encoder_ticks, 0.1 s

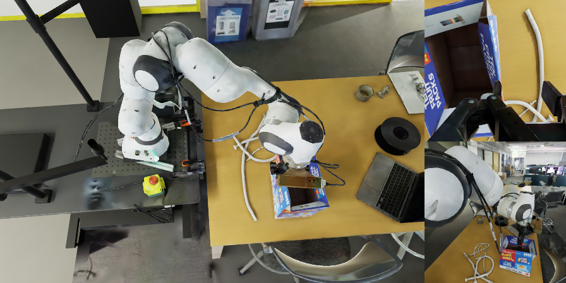R joints -7 14 -19 -114 5 128 -110, 547 -255 324, 1 -3 -100, -99 13 -1, 52. Camera 259 -599 1319, 2 45 -89, 100 -4 -1
1972,2209,1834,756,2101,3505,792,52

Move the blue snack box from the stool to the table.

1953,2243,1845,808,2122,3478,718,52
